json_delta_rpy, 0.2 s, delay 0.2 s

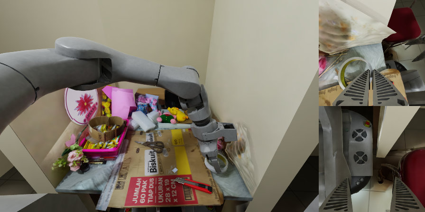R -201 -270 -166, 34 0 -94, 0 -100 0, 119. L 99 -203 85, -8 -34 -94, -98 22 0, 8. Base. Camera -249 22 567, 89 1 -46, -2 -100 -5

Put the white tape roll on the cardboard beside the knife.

{"left": {"position": {"x": 18.9, "y": 17.6, "z": 0.7}, "rotation": {"roll": -0.4, "pitch": 0.2, "yaw": -0.1}, "grip": 0.01}}
